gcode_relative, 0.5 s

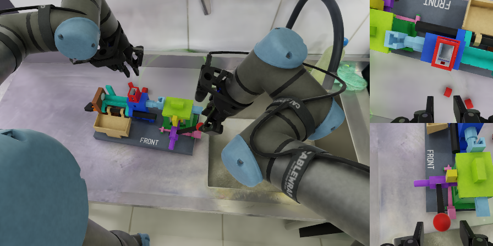R 390 5 452, 4 41 -91, 99 -11 0, 48. L 552 243 454, 4 -15 -99, -15 98 -15, 27. Camera 73 10 1020, 47 8 -88, 9 -100 -4

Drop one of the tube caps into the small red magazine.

T1 G91 G1 X0.0 Y0.0 Z0.0 A0.0 B0.0 C0.0 S48.0
T2 G91 G1 X73.0 Y56.3 Z-131.0 A7.0 B1.8 C18.7 S26.3
